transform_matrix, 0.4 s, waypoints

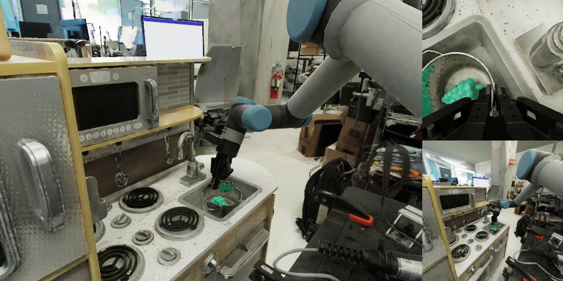R 732 -204 18, 6 41 -91, 91 -40 -12, 6. Camera 225 394 466, 62 -70 -35, -74 -67 3
matrix: 0.417 0.907 0.059 0.732 0.818 -0.402 0.412 -0.204 0.397 -0.123 -0.909 0.018; gripper: 0.006

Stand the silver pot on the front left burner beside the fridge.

matrix: 0.416 0.907 0.061 0.732 0.818 -0.403 0.411 -0.204 0.397 -0.121 -0.910 0.078; gripper: 0.000
